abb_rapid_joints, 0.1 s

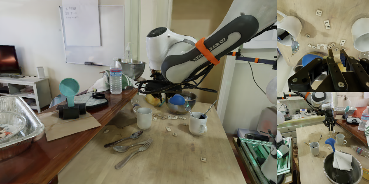R joints -89 -32 84 -134 4 129 75, 480 -111 181, -8 -48 -87, 99 8 -13, 23. Camera 407 605 458, 26 -91 -32, -96 -28 3
MoveAbsJ [-88.8,-32.2,84.3,-134.3,3.7,129.3,74.8], vmax, fine, tool0;
g_MoveTo 22.8;

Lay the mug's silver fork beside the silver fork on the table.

MoveAbsJ [-69.4,-38.0,72.1,-146.8,-4.2,129.0,63.1], vmax, fine, tool0;
g_MoveTo 45.6;
